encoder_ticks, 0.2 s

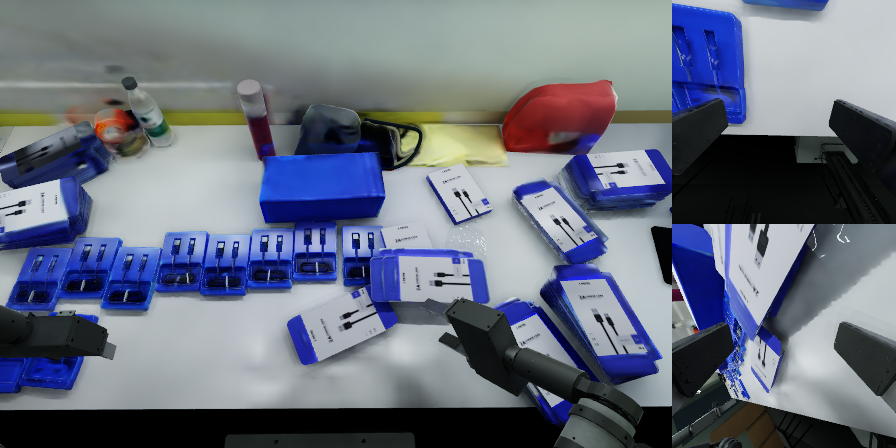R joints 116 -61 49 113 36 -67 -81, 420 -250 73, 50 48 -72, -55 -47 -70, 86. L joints -119 -77 113 -115 -32 136 -39, 366 415 97, -3 1 -100, 2 -100 -1, 86. Camera 259 -46 800, 47 0 -89, -1 -100 0
3364,1355,2607,3338,2462,1291,1122,86,689,1175,3332,744,1680,3595,1604,86

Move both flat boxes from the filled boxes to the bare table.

3269,1350,2640,3319,2369,1439,1139,85,693,1172,3335,741,1683,3594,1601,86
